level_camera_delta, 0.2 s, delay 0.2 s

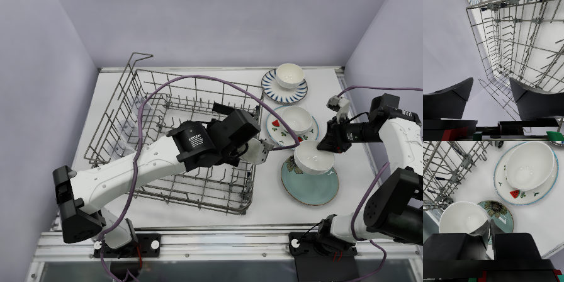R 352 706 393, -59 71 38, 73 27 63, 6. L 19 576 381, 23 66 71, -23 75 -62, 88. Camera 856, 0 87 50, 100 0 0

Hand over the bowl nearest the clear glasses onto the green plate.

R513550481515492502494 L436534501478503514501
